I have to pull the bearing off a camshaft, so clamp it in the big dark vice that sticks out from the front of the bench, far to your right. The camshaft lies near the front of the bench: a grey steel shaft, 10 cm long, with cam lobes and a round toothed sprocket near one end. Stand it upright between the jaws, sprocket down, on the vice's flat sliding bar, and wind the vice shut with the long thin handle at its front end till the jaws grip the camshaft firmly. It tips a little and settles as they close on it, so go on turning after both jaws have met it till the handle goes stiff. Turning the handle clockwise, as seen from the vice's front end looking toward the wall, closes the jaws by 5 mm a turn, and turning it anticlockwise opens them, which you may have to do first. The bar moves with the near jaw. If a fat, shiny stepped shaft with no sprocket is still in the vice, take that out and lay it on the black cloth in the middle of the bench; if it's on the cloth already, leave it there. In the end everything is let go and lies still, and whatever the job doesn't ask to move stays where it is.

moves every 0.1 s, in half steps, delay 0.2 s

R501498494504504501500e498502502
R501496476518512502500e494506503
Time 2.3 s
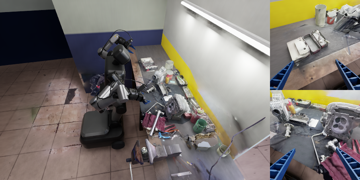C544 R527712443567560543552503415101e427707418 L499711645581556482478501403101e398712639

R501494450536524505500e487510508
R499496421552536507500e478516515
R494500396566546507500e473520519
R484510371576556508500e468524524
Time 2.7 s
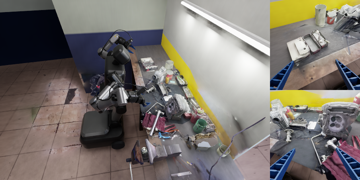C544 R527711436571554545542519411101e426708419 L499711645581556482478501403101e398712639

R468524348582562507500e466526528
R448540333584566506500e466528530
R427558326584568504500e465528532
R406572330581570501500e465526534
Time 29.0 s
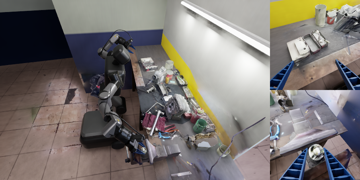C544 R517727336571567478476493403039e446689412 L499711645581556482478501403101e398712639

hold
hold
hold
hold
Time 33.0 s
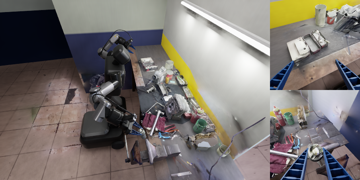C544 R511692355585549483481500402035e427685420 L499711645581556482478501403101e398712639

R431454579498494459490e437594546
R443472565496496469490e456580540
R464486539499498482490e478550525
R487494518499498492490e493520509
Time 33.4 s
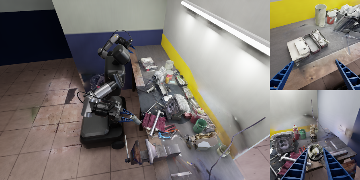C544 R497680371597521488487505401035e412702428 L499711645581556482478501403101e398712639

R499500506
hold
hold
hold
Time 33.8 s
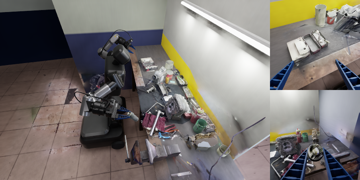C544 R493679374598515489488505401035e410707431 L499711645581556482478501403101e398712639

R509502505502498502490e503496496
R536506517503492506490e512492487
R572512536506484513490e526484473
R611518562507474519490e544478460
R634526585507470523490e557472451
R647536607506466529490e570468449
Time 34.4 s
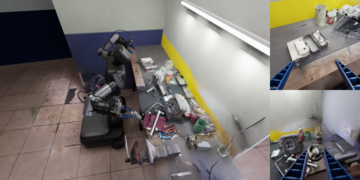C544 R502681379598521496494509401035e413705428 L499711645581556482478501403101e398712639

R650544630503462535490e584460447
R644554653503462539490e596456449
R630566671498462542490e605452456
R610576683492462543490e614448465
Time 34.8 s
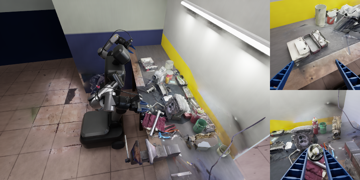C544 R534690405587544522516517403035e430698417 L499711645581556482478501403101e398712639

R587584688488464545490e620446476
R563592686484466546490e625444489
R536596677478470543490e623444503
R510598663474472541490e617448514
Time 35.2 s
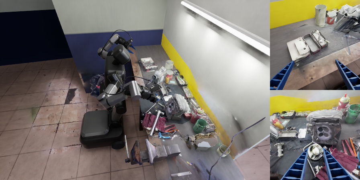C544 R551705437565567535531519407035e449689412 L499711645581556482478501403101e398712639

R490598646471474536490e612452526
R475594622470478530490e602456534
R466586600470480526490e592460539
R461578577471482522490e581466541
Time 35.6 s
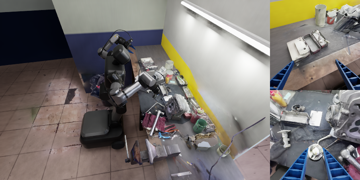C544 R551726471536589529542512410035e474678416 L499711645581556482478501403101e398712639

R462568559473484517490e569470542
R466552542478488511490e553476538
R474536527483492508490e538482530
R486522514489494505490e526490520
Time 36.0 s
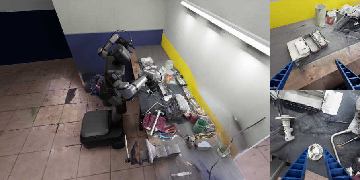C544 R544740484522596516549504413035e487672423 L499711645581556482478501403101e398712639

R495510505494496501490e513494510
R500506500
R500502500
hold
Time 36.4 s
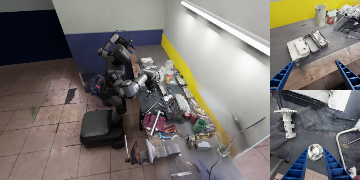C544 R542742485519597513551501414035e491671426 L499711645581556482478501403101e398712639

hold
R504514503498498502490
R506524503497498504490
R506530503
R506524503498500502490
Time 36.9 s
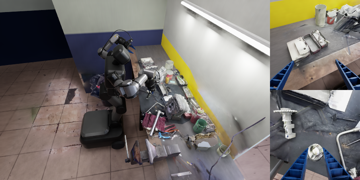C544 R543745486518598512552501415035e492671426 L499711645581556482478501403101e398712639

R509522505495502503490
R517520508495500507490
R519522511495500509490
R515522508495500507490
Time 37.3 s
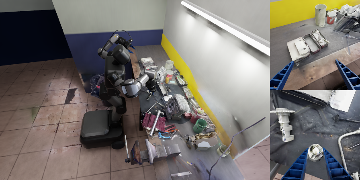C544 R545748488517598511552500415035e496670429 L499711645581556482478501403101e398712639

R511524506495500507490
R509524505495500507490
R508524503495500507490
R506522503495500507490
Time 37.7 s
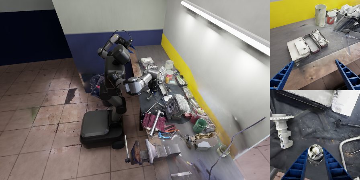C544 R548751490514599508552500415034e501670434 L499711645581556482478501403101e398712639

R504522501495500507490
R502518500497500506490
R500516498e508492515
R500516498497500506490e508492515
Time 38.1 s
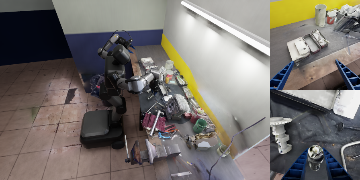C544 R551754491510599506552500415034e505670438 L499711645581556482478501403101e398712639

R500514498495500505490
R502514500
R502514500
R502514500
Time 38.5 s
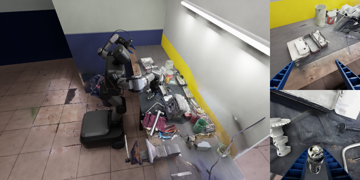C544 R551756492508600505552500414034e507669440 L499711645581556482478501403101e398712639

R500512498497500504490
R500512498
R500512498
R500512498
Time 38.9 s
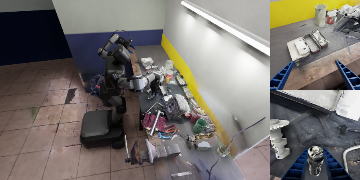C544 R552758492507600505552501414034e508670441 L499711645581556482478501403101e398712639

R500512498497500504490
R500512498
R500512498
R500512498497500504490
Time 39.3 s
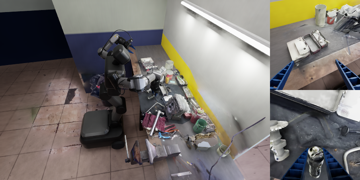C544 R553759492506600504552501414034e509670442 L499711645581556482478501403101e398712639

R500512498
R500512498
R498510498
R498506498
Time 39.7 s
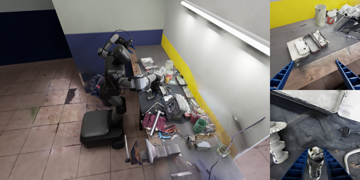C544 R553760492505600504551501414034e510671443 L499711645581556482478501403101e398712639

R498506498
R498506498
R498504498
R498504498
hold
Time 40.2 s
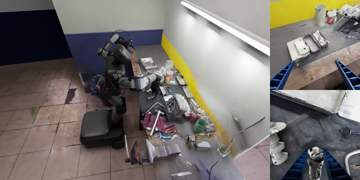C544 R553761492505600504551501414034e510671444 L499711645581556482478501403101e398712639

hold
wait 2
R498500500498500500523
R498500500498500500523
R500500500500498500519
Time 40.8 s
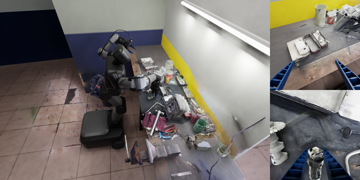C544 R553761492505600503551500414036e511671444 L499711645581556482478501403101e398712639

hold
hold
hold
hold
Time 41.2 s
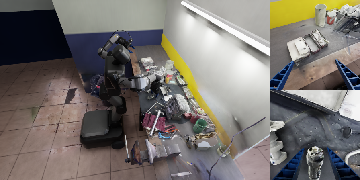C544 R553762492504600503552500415056e511671444 L499711645581556482478501403101e398712639

R500486500
R500474500
R500468498
R503468496
R503468496
R503478496
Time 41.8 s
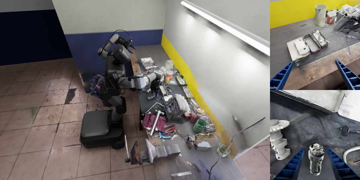C544 R552757492504600503553500415056e510669444 L499711645581556482478501403101e398712639

R499478494500502500520
R495474491500502500520
R499468494502500498511
R497468494e482478498
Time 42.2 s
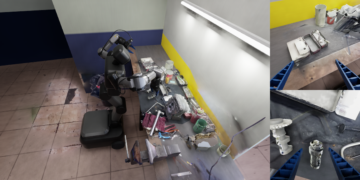C544 R551753492504600502552500415069e509668444 L499711645581556482478501403101e398712639

R495468493e482476500
R499478492
R501492494
R501498494
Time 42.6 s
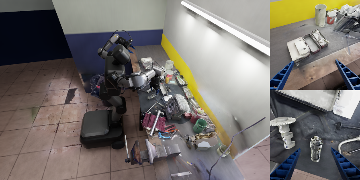C544 R551746492504600503553500415075e506665443 L499711645581556482478501403101e398712639

R499500494
R501500494
R501500494
R501500496
hold
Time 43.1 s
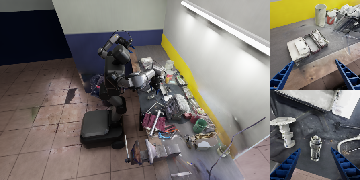C544 R551746491504600503552500415075e506664443 L499711645581556482478501403101e398712639

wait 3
R502492500500502498500e497498495
R507472507507502491500e484498482
R512442516517500480500e465498463
R518410519524500469500e449502446
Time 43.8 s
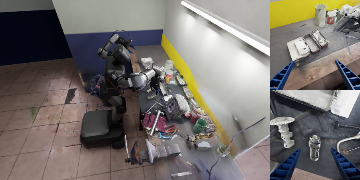C544 R551745491506600504552500414075e504664441 L499711645581556482478501403101e398712639

R518384517528502459500e434508434
R515364510531502452500e423518429
R506348501534502446500e413530427
R496338487534506442500e409542431
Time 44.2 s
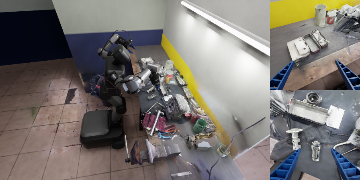C544 R554726493529594520551503414075e494666431 L499711645581556482478501403101e398712639

R483336475533508440500e408554437
R472344466529510439500e412564448
R466360457526512443500e421568459
R460382454523512449500e429568470
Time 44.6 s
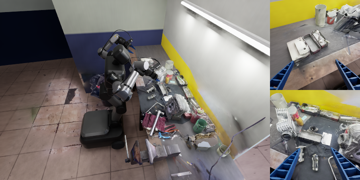C544 R553695489564568536547502412075e476675418 L499711645581556482478501403101e398712639

R459406458518512456500e442562478
R466432467513508467500e459548488
R478460481507504481500e476528495
R491484493503502492500e490512499
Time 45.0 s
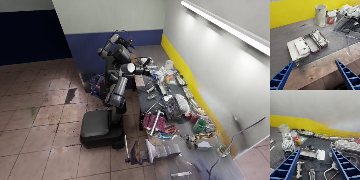C544 R545671479586535537540501408075e462687412 L499711645581556482478501403101e398712639

R496496499
hold
hold
hold
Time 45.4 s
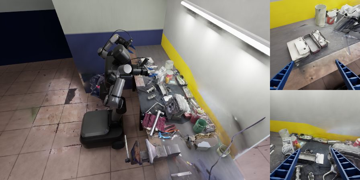C544 R543669478587532537539500408075e460690411 L499711645581555482478501403101e399713639

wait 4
L502500500e502502500
L504502499498502498500e504506503
L509506495496504497500e508514503
L515508494495506495500e513522506
L521512491493508493500e519528509
L528514488491508493500e523534509
L535514483489510490500e531538510
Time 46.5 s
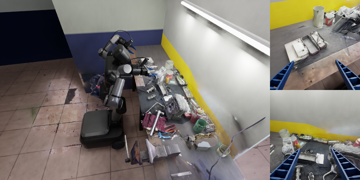C544 R543669478587532537539500408075e460690411 L501712644582553478474499403101e401715640

L540516475489514488500e537542511
L547516470489516488500e545546512
L552516461487520488500e553546513
L557514451488522486500e561546512
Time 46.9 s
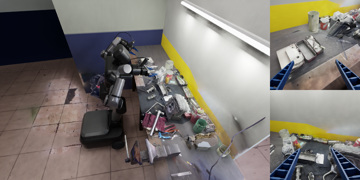C544 R543669478587532537539500408075e460690411 L509716639583546467466495406101e407723642

L563512440490524486500e569546512
L566508428490528486500e579544511
L568504417492532487500e586540508
L570500405494534485500e592534505
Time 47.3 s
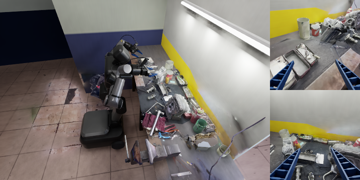C544 R543669478587532537539500408075e460690411 L521719628579535451450491414101e420732644

L568494390496536485500e599530502
L563490378498538486500e604522496
L555486366500540484500e608514493
L546484357504542482500e611504487
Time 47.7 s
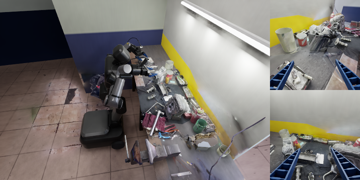C544 R543669478587532537539500408075e460690411 L536719605566525429427496432101e442739644

L535482351508544483500e613492483
L524482344512544484500e616482478
L512486342517544482500e613472473
L498490342521546479500e609462469
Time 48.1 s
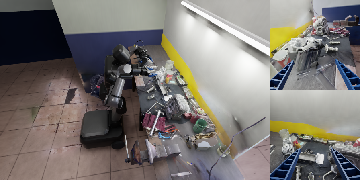C544 R543669478587532537539500408075e460690411 L543716579547523415412507453101e461739642

L487496349525544477500e604452464
L478504354529542478500e599444459
L470514365531540478500e589436456
L464522378534538474500e579430452
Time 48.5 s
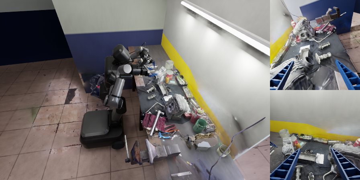C544 R543669478587532537539500408075e460690411 L542716547522532408404525486101e483731635

L462532394536536473500e569426451
L464540408538534473500e561422450
L470548425540532473500e552418447
L476550442540528471500e542418447
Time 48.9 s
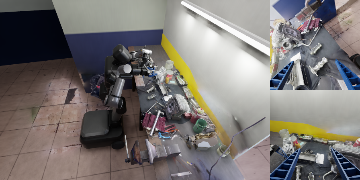C544 R543669478587532537539500408075e460690411 L534722521505555417413543524101e500715625

L485552460540524471500e531418450
L494552473541524469500e523418451
L504550486539520469500e515422452
L512544498536516471500e508426455
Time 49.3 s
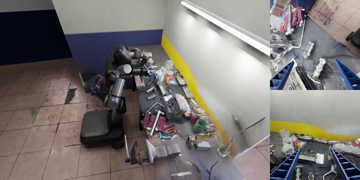C544 R543669478587532537539500408075e460690411 L531732512503574432427548549101e507701616

L519538509536514473500e502430458
L526530516534512472500e498434459
L531522521532510474500e495440463
L533516525530508476500e492448467
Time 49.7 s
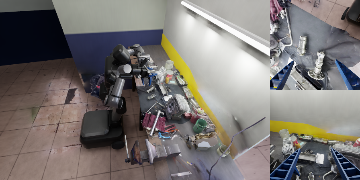C544 R543669478587532537539500408075e460690411 L534742513515588455446545571101e508685606

L533510525525508479500e490454470
L531506524523506481500e489460476
L529502522518504484500e491466479
L524500517514502488500e490474484
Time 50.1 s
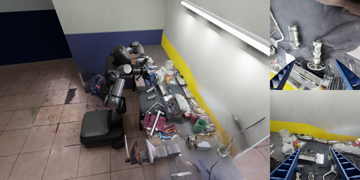C544 R543669478587532537539500408075e460690411 L541744518527592471457538582101e507675600

L518498513509500491500e493482489
L509498507507502495500e495490493
L506498503e498494498
hold
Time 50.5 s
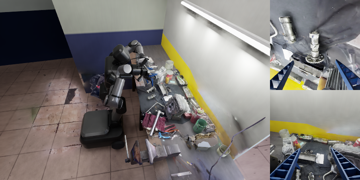C544 R543669478587532537539500408075e460690411 L544744521532592477460535585101e505671597

hold
hold
hold
L504512499500500500469
L509522495500500500469
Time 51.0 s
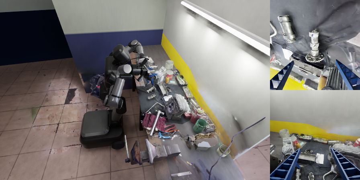C544 R543669478587532537539500408075e460690411 L545744521532592478460534585101e505671597

L511528495500500500480
L511526495e516536500
L510524497e516538502
L507522495
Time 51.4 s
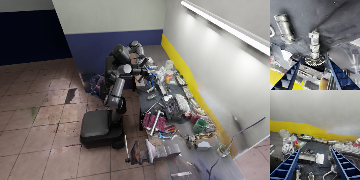C544 R543669478587532537539500408075e460690411 L547748520533592479461534586070e507674596

L506518497
L506516497
L506516497500500500482
L505514497500500500482
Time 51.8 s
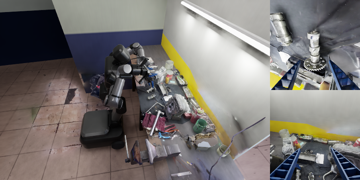C544 R543669478587532537539500408075e460690411 L548752520532592478461534585070e508678595

L504514499500500500490
L504512499e506518501
L504512499e506518501
L503510496
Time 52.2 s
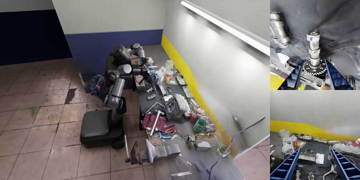C544 R543669478587532537539500408075e460690411 L549755519532592478461534586053e509680595

L505508497
L505508497
L502508498
L502508498
